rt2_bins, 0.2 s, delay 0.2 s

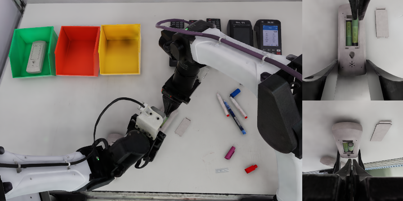R 263 -18 63, -24 17 -96, -55 -84 -1, 2. L 202 34 19, 68 -47 -57, -57 -82 -1, 49. Camera 1 3 703, 42 4 -91, 2 -100 -4

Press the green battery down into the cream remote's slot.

0 128 128 122 128 128 128 250 128 128 128 128 128 128 165
